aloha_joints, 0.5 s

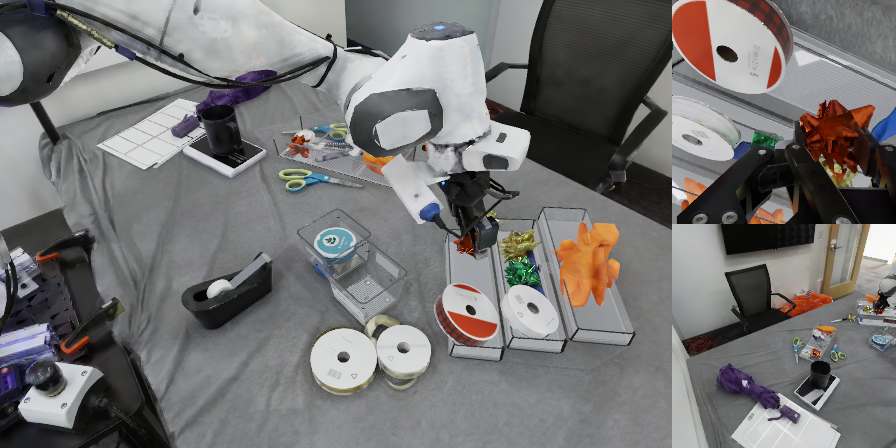R joints -26 61 -5 -62 -1 136 -7, 717 -422 101, 16 -19 -97, 39 91 -12, 39. Camera 269 -721 619, 40 62 -67, 81 -58 -6
[-0.455, 1.060, -0.095, -1.079, -0.010, 2.382, -0.120, 0.44]

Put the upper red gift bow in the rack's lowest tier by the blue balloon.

[-0.469, 1.106, -0.082, -0.999, 0.030, 2.328, -0.176, 0.44]
